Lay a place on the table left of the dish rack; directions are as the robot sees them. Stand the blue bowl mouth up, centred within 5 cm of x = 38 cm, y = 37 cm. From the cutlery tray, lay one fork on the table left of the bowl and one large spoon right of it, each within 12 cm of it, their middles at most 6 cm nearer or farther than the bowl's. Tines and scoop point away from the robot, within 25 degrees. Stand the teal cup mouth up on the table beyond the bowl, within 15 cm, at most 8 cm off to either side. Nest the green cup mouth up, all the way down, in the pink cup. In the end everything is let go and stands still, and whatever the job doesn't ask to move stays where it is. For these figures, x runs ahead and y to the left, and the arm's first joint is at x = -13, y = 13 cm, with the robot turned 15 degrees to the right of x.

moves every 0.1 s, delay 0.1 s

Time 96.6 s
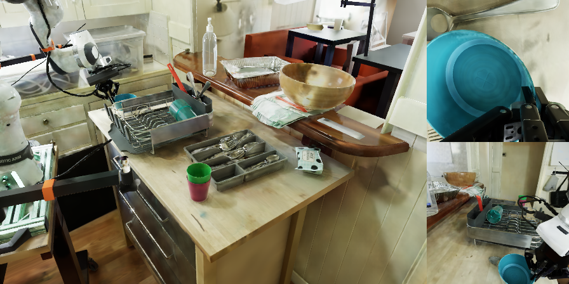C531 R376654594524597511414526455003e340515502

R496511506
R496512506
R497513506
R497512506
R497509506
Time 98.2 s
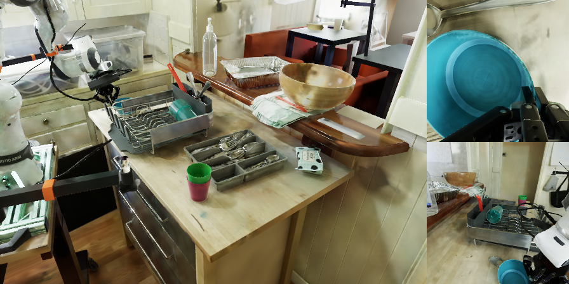C531 R375659596523597511414526456003e342518506

R500499500500500500528
R499499500500500500525
R499499499500500500515
R499500499500500500506
hold
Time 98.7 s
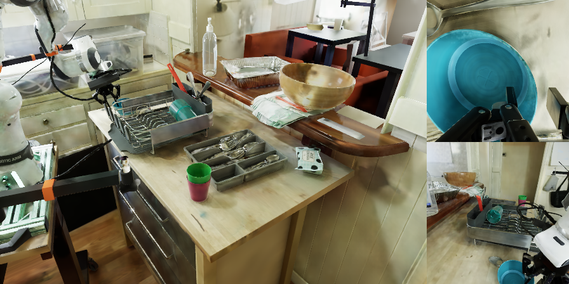C531 R376659596523597512414526456031e341517505

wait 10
R498487497
R496474496499500500500
R500454492494499499500
R504439486489498498500
R516429482483497497500
R525425481480497496500
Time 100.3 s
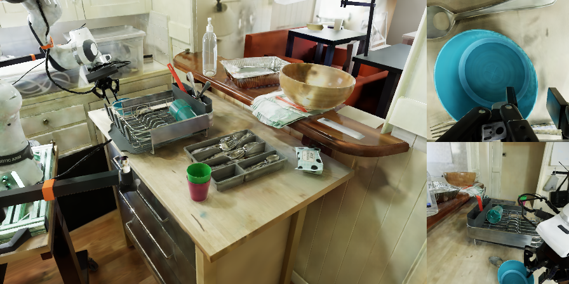C531 R377646594526597505414525455031e338514500

R537434478478496497500
R544444477476496498500
R545463479478497500500
R547478481481497501500
R548489483483497501500
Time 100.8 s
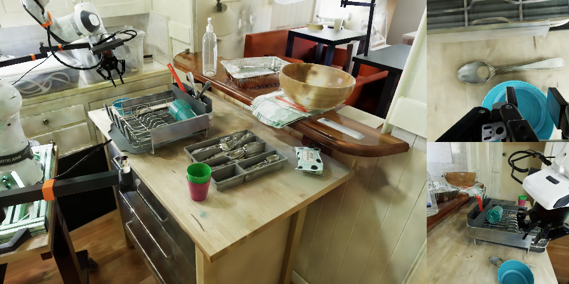C531 R392624585533593482416519449031e334512495

R535498490487497502500
R534502491488497502500
R537503490488497502500
R543503487487497501500
R534502491490497502500
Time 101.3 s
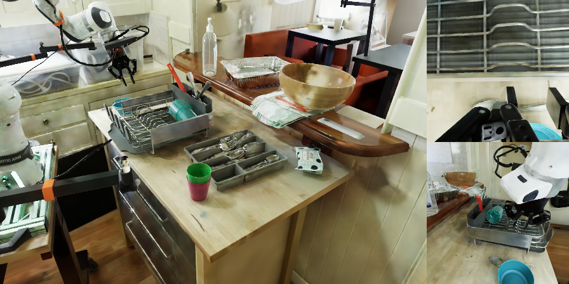C531 R406624579535589470417514446031e339514499

R535503490490498502500
R537503489489498502500
R543502486488497501500
R534502491490498502500
R535503490490498502500
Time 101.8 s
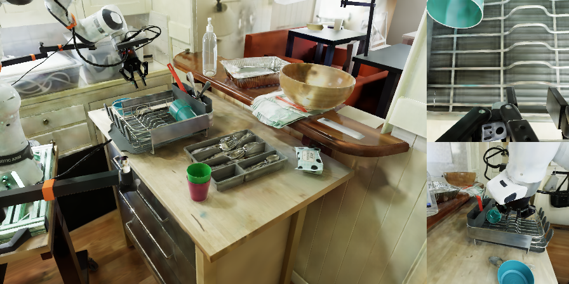C531 R420624574538584462418511444031e344517503

R537503489489498502500
R543503486487497502500
R534503490490498503500
R532507490491498503500
R529509490492498503500
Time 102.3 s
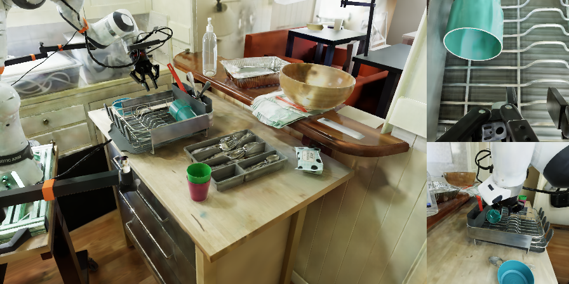C531 R432625569540580454419507442031e349520507

R527510489492498503500e521514510
R525510489492499503500e520514509
R519508492494499503500
R514509494495499504500
R510509496496499504500
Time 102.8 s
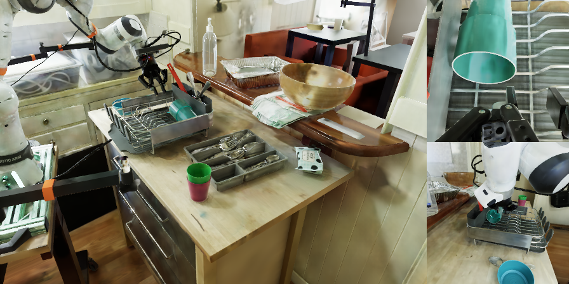C531 R441628565541576450419505442031e353523509

R507509496496499504500
R507509497497498504500
R507509497497498504500
R507509497498498504500
R508509497498498504500
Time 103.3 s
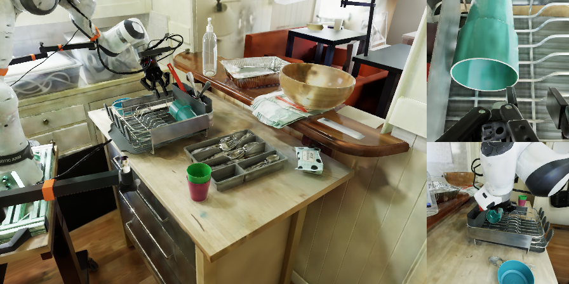C531 R442630563541575448419504442031e355524510

R506508498498498504500
R505507500499498504500
R504506502499498504500
R504505502499498504500
R504505503499498504500
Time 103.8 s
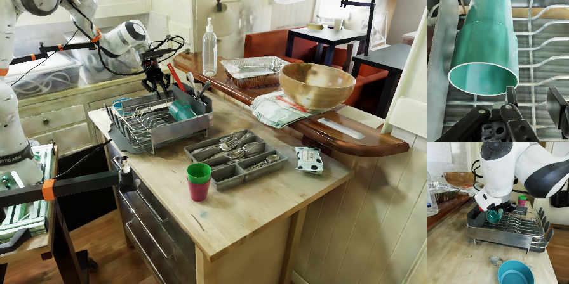C531 R443631562540575447419503442031e355525510

R504505503499498504500
R503504503500499503500
R501504502
R499502502
R498501502
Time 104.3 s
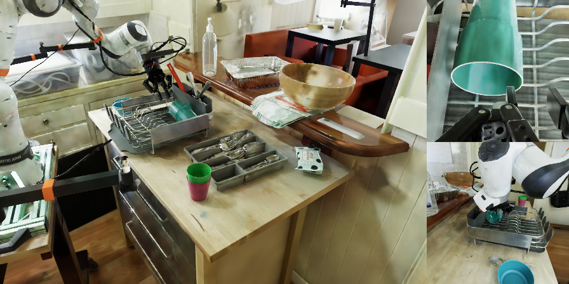C531 R445632562540575447420501440031e357525511

R497500501
R497500500
R498500499
hold
hold
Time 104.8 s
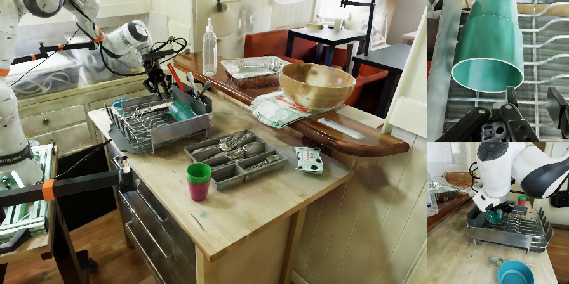C531 R444632563539576448419500441031e357526511

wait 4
R505507494498501499500
R511515488497503498500
R515522484497504498500
R518526481496504497500
R518525484497503497500
R518522488499502496500
